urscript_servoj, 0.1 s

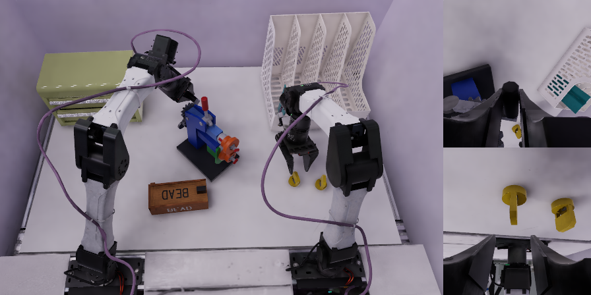R joints 11 114 87 -78 0 0, 271 -252 78, -26 -5 -97, 19 -98 0, 45. L joints -20 128 123 -53 3 -66, 501 80 154, 47 -24 -85, 58 -64 50, 19. Camera -165 16 952, 51 -4 -86, -4 -100 2
servoj([0.1867, 1.9875, 1.5212, -1.3669, -0.0057, -0.0011]) # right
rq_move(123) # right
servoj([-0.3457, 2.2282, 2.1468, -0.9307, 0.0583, -1.1568]) # left
rq_move(200) # left

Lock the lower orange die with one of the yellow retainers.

servoj([0.1897, 2.0455, 1.4976, -1.3550, 0.0007, -0.0054]) # right
rq_move(124) # right
rq_move(255) # left
